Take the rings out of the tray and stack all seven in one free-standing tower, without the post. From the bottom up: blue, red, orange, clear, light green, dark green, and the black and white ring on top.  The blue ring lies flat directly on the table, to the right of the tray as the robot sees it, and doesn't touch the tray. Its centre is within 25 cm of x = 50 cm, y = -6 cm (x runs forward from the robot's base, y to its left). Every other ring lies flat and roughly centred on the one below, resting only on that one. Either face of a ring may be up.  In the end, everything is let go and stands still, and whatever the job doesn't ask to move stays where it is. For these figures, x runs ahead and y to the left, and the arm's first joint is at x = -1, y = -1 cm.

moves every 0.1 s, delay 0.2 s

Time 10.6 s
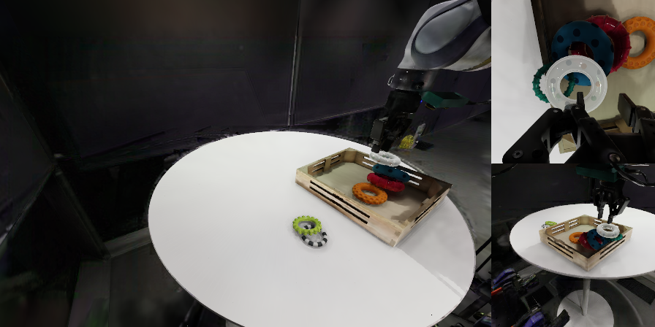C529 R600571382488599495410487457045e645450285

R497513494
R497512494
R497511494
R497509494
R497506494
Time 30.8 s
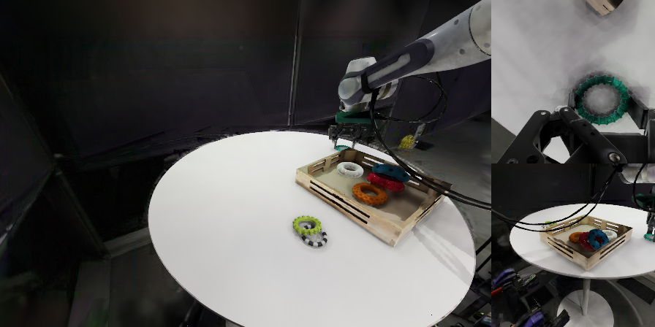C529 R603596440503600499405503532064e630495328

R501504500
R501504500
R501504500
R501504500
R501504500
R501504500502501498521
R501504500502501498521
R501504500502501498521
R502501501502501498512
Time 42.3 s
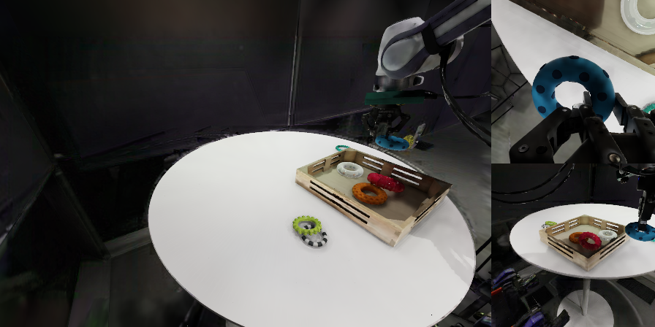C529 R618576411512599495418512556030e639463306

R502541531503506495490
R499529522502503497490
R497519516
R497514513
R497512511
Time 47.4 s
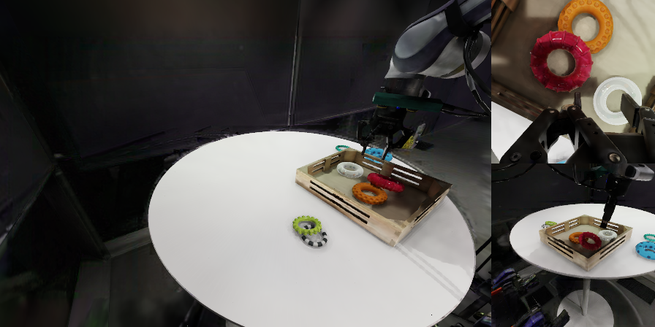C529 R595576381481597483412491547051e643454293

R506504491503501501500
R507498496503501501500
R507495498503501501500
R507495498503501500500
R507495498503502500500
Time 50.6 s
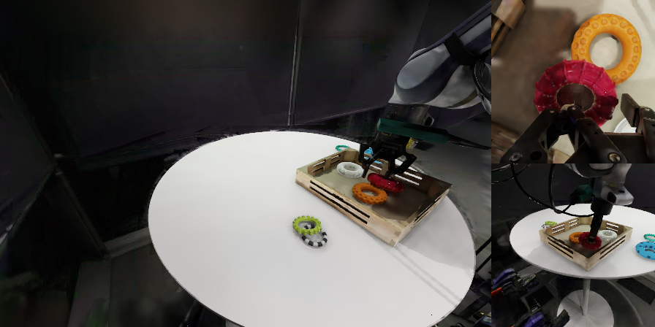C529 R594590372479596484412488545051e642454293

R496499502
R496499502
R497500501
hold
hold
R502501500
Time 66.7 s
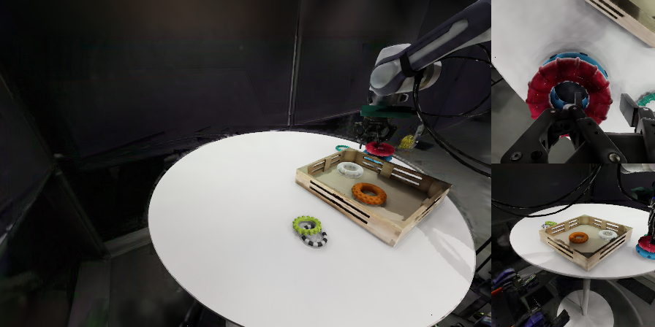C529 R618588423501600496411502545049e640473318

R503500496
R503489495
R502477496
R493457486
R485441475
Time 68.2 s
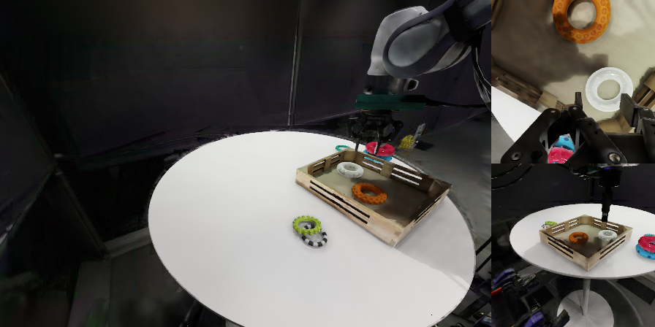C529 R590573383501600496411502545049e639453291

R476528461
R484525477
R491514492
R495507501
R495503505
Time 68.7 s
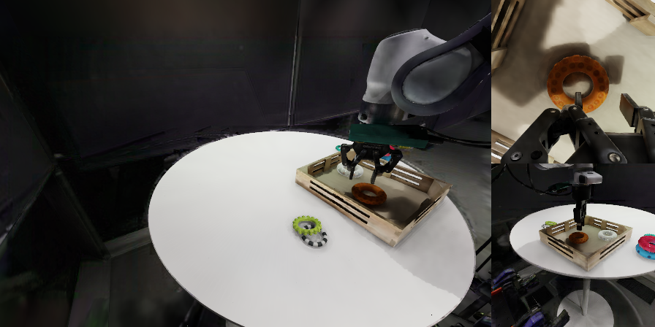C529 R580584363501600497411502545049e637451286

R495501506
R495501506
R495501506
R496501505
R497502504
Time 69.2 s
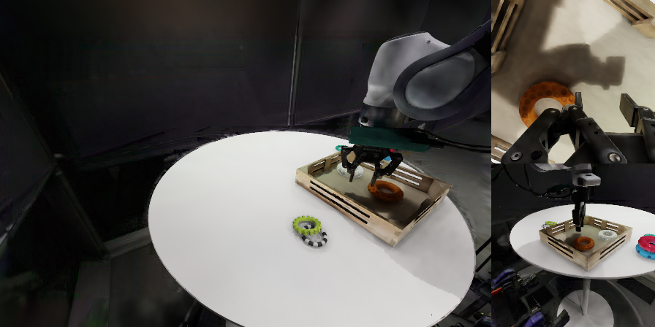C529 R579585363500600498411501545049e637451286

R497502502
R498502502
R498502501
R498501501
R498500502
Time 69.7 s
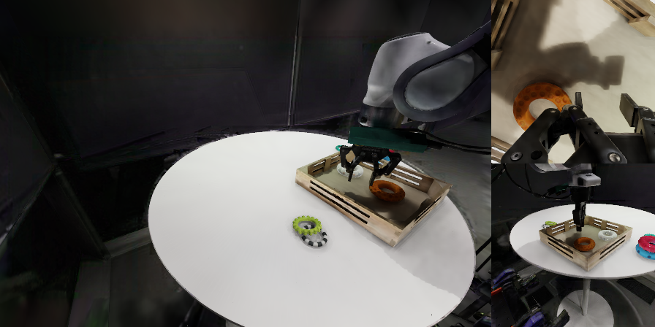C529 R579585364500600499411500545049e637452286

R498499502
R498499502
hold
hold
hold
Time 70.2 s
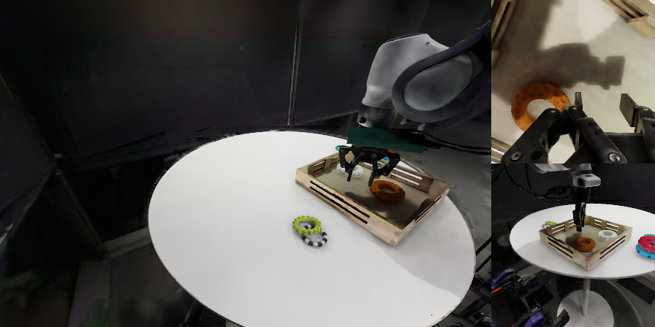C529 R578586364499600499411500545049e637452286

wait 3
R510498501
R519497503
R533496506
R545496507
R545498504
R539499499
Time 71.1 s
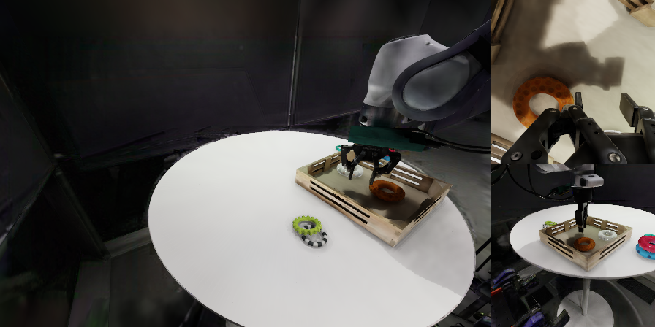C529 R582586366500600499412500547049e637452287

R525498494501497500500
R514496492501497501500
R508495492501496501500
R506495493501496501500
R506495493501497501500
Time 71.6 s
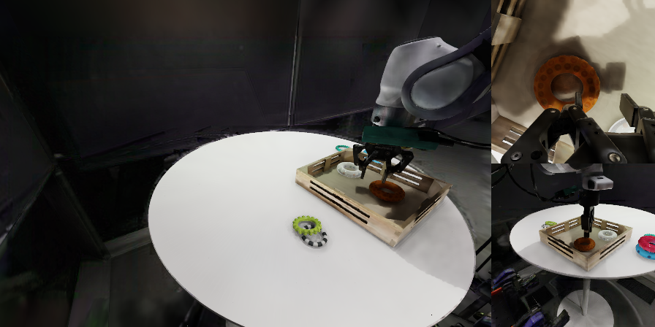C529 R591587369501600498412502548049e640451287

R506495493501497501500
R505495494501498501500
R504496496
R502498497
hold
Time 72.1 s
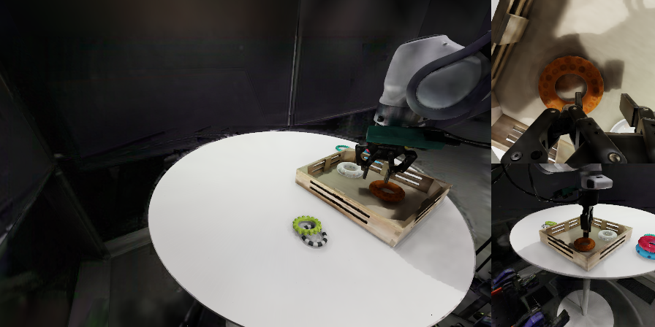C529 R592586367501600498411501545049e640451286

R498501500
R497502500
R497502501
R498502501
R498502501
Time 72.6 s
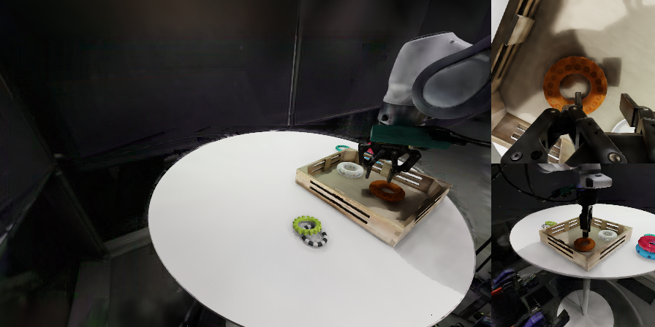C529 R593585367500600499411501545049e641450284

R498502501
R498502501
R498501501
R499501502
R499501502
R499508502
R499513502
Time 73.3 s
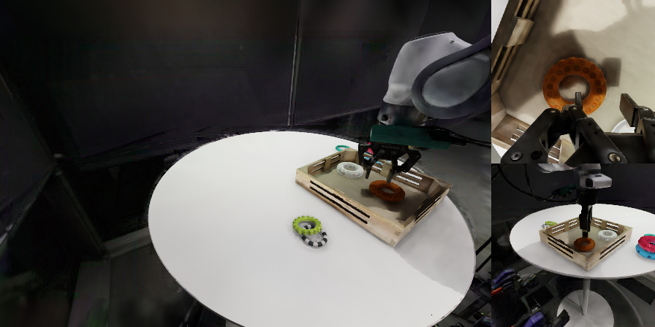C529 R593585366500600499411501545049e641450284

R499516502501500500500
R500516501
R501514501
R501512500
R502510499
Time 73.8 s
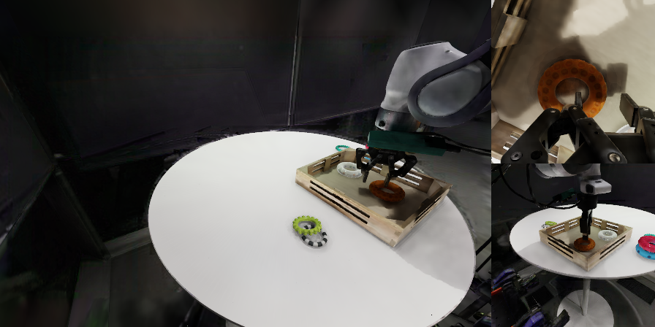C529 R592590367499600499411500545049e640451287

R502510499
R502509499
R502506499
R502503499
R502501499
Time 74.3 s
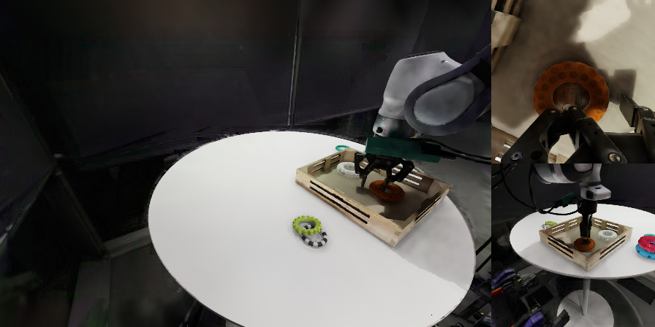C529 R592594367499600499411500545049e638453289

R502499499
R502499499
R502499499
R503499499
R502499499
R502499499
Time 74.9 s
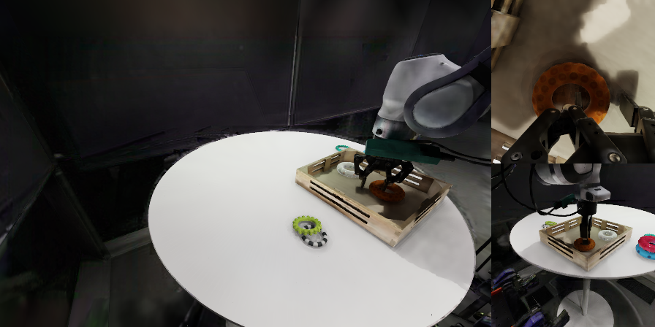C529 R592594367499600499411500545049e638453290

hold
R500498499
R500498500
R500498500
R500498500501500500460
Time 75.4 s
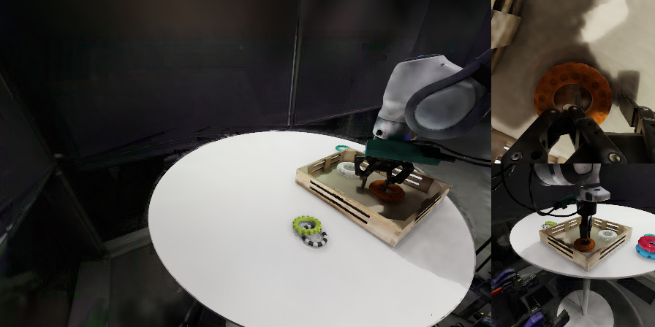C529 R593595367500600500411500545049e638453290

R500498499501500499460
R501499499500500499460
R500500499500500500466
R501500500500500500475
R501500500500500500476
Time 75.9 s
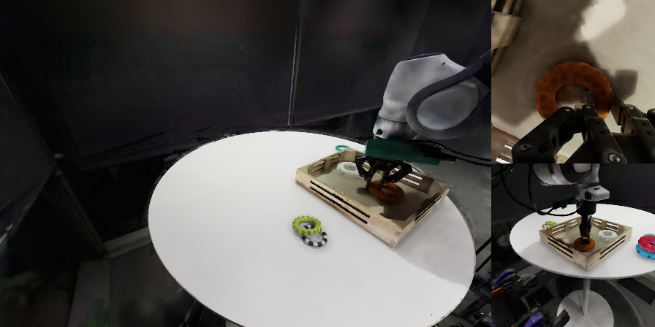C529 R593594367501600500411500545025e638452289

R500500500500500500476
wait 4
R500492500
R500483500
R502465504
R505449507
R514441523
R521437540
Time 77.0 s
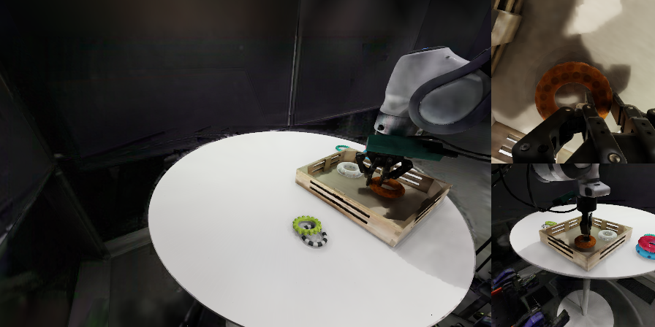C529 R593590368500600502411499546025e640451287

R528449558496498500490
R532464569495498501490
R532482576495498502490
R530497580494498502490
R528511583494498501490
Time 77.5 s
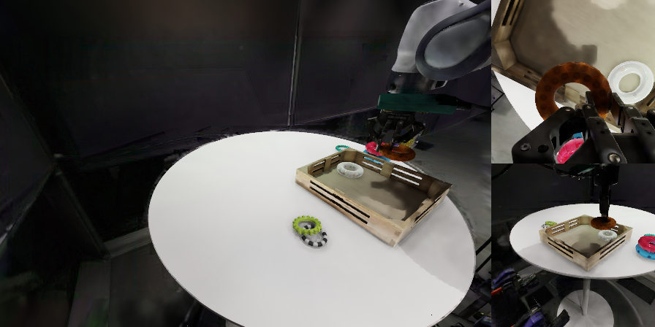C529 R603568384501600504412499547025e644449283

R526520585494498501490
R521527579494497502490
R517532571494497502490
R509533553494497503490
R502531538495498503490
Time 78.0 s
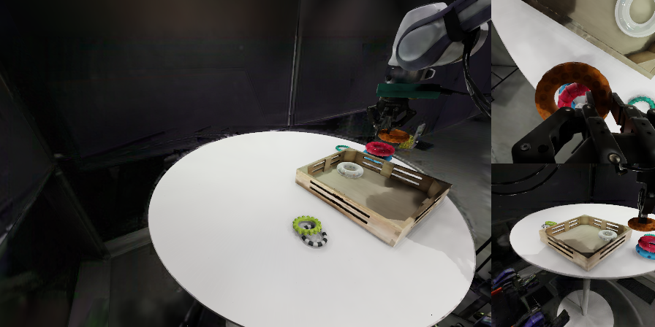C529 R617569411502600503412500547025e643457299

R496523523495498503490
R493514513496498503490
R493507508496497503490
R493504505496497503490
R494504504496498503490
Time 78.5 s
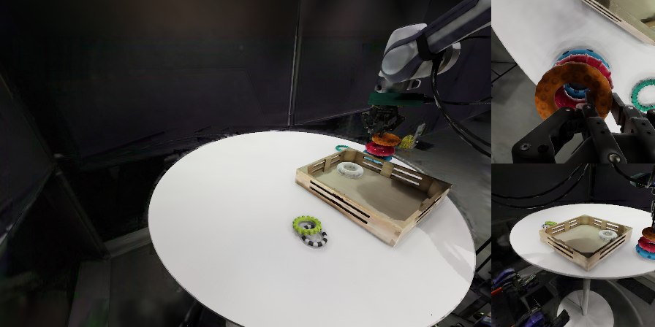C529 R620576421503600502412502547025e641466310

R494506503496498503490
R495506504497498503490
R497505504498499502490
R499503503
R499501502
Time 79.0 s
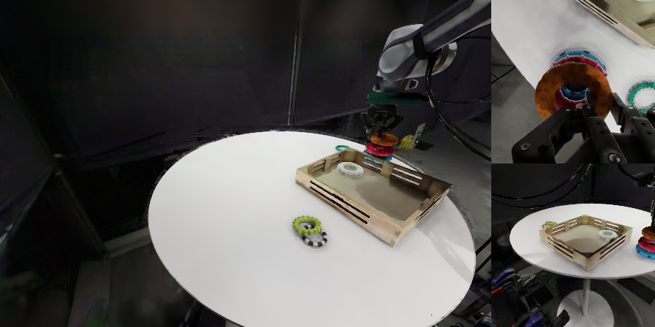C529 R619577422501600500411501546025e641467311

hold
R499498499
R499498498
R500499498
R501499498
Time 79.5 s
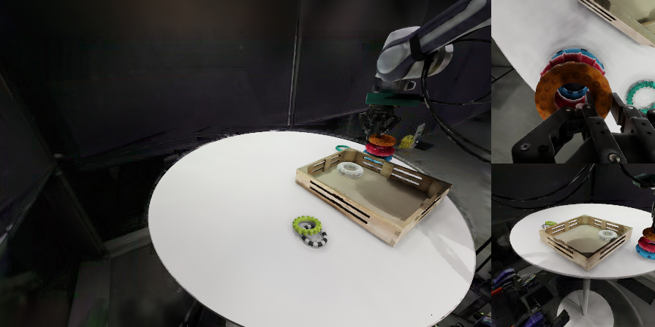C529 R619578423500600498411501545025e641468313

R501499498
R501499498
R501499498
R501499498
R501502498
R501505498499500501490
R501508498
R501510499
R500510499
R499509499
R499507500
R499505500
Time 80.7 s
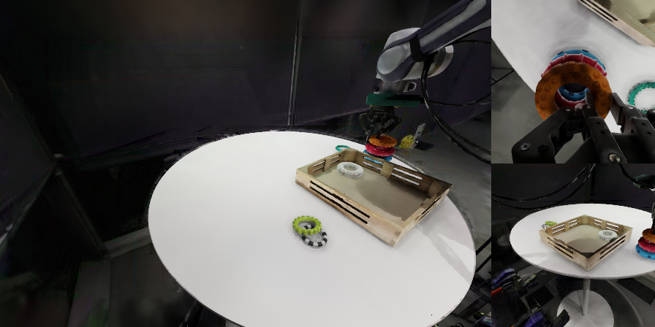C529 R619579423499600498411501546025e641469314

R499505500
R500504501
R500504501
R500502502
R500501502
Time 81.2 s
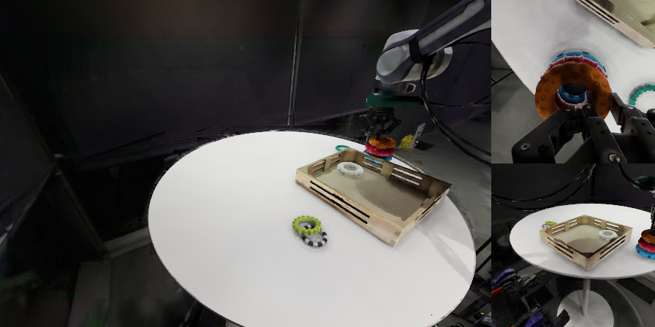C529 R619580422499600497411501545025e641469314

R499500502
hold
hold
hold
hold
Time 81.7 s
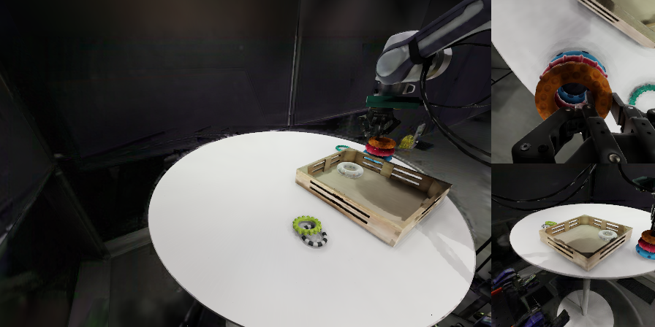C529 R619580423499600497411500545025e641469314

hold
R500500500500500500522
R500500500500500500522
R500500500500500500522
R500500500500500500513
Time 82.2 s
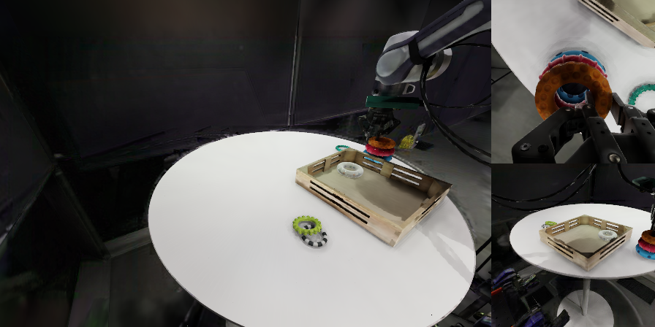C529 R619580423499600498411500545029e641469314

hold
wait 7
R500487500
R501475500
R491457487500503500500
R481443473499506499500
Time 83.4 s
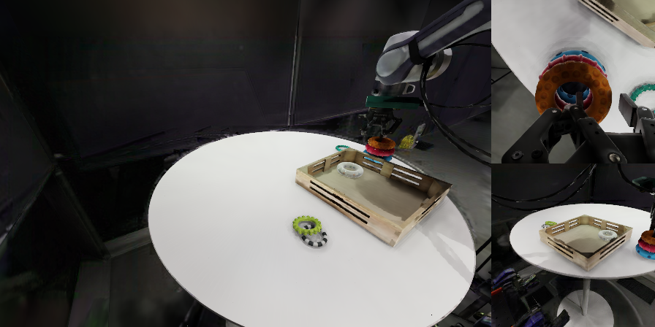C529 R619580423499600498411500545047e641469313

R465456449499511499500
R454475430499514498500
R451505418498516498500
R454527417499517497500
R466541430501515497500
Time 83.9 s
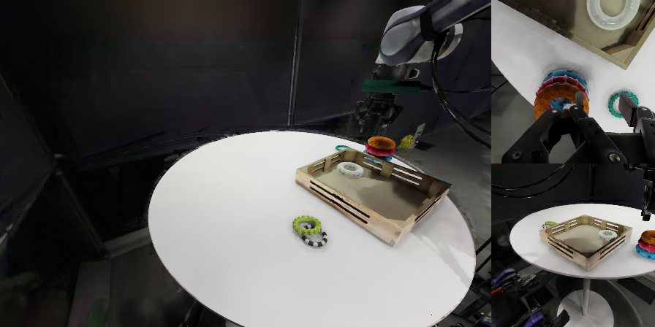C529 R607567413497600499415498552047e640462305

R476548443502514496500
R490541462502510496500
R499532478502507496500
R504517491502505497500
R505507500502503497500
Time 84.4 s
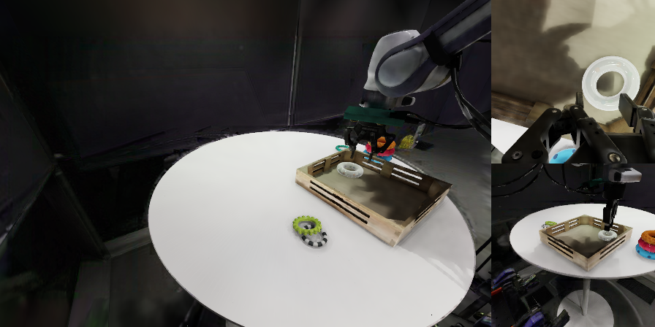C529 R592582391497600498423499564047e636457297

R504501503502502497500
R504499504502502497500
R504499504502502497500
R504499503502502497500
R504499503501502497500
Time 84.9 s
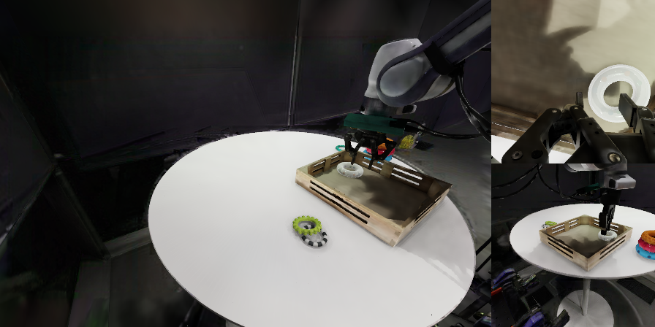C529 R592586388497600498424499565047e636457297

R502499502
hold
hold
hold
hold
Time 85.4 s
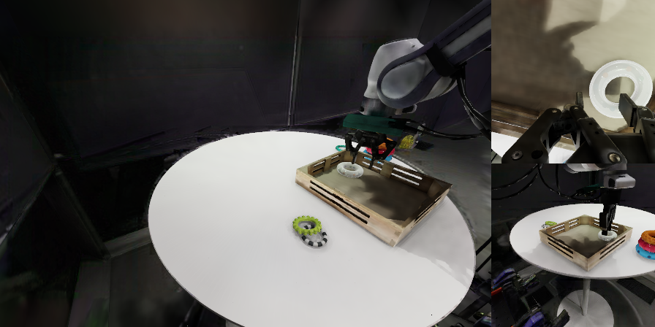C529 R593586389500600499426500567047e636457297

hold
hold
hold
hold
hold
hold
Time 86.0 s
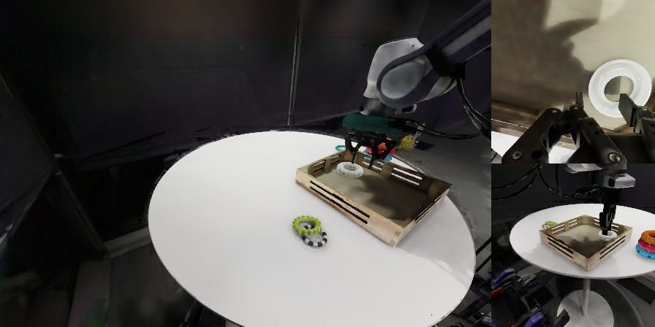C529 R593586389500600500426500567047e636457297

hold
hold
hold
hold
R500508500
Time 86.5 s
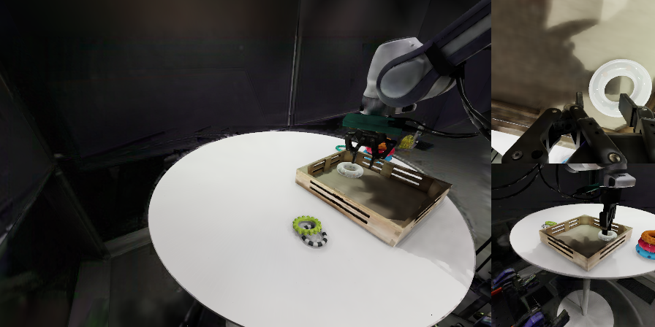C529 R593586389500600499426501567047e636457297

R500513501
R500516501
R499516502
R498514504
R498512506503499502500
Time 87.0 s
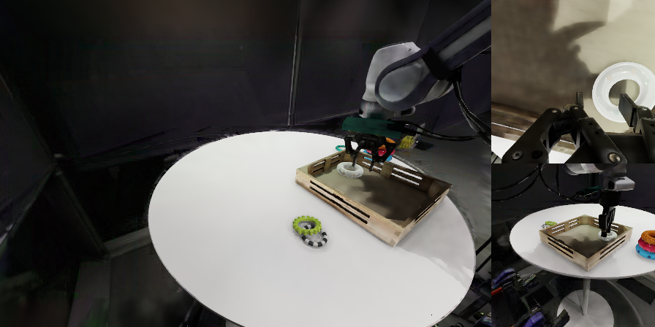C529 R594589388501600498426503567047e635458298

R498511506503500502500
R498511506503500502500
R498509505502500502500
R498507505502500502500
R498504505503500502500
